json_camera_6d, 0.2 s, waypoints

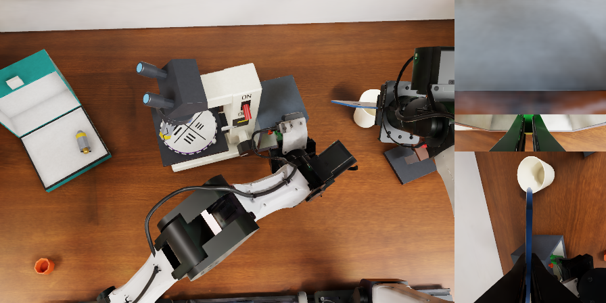R 291 -82 708, 0 -19 98, -6 98 19, 4. L 126 -33 896, -23 -54 81, 97 -24 11, 8. Camera 888, 1 -37 -93
{"right": {"position": [0.291, -0.082, 0.708], "rotation": [0.998, 0.058, 0.013, -0.060, 0.979, 0.193], "gripper": 0.004}, "left": {"position": [0.126, -0.033, 0.896], "rotation": [-0.128, -0.806, -0.578, 0.965, -0.235, 0.114], "gripper": 0.008}}

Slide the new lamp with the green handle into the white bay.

{"right": {"position": [0.291, -0.082, 0.708], "rotation": [0.998, 0.057, 0.013, -0.059, 0.979, 0.193], "gripper": 0.000}, "left": {"position": [0.123, -0.043, 0.900], "rotation": [-0.127, -0.805, -0.579, 0.965, -0.235, 0.116], "gripper": 0.000}}
